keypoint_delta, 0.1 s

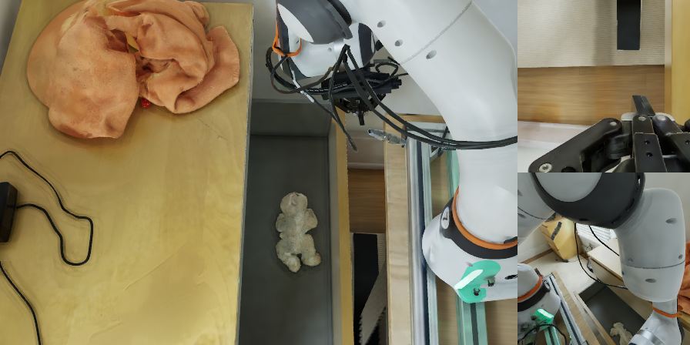R 236 1238 811, 25 93 -28, -96 27 6, 0. Camera 1033, 0 88 48, 100 0 0

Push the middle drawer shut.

R519518514481503489471501488
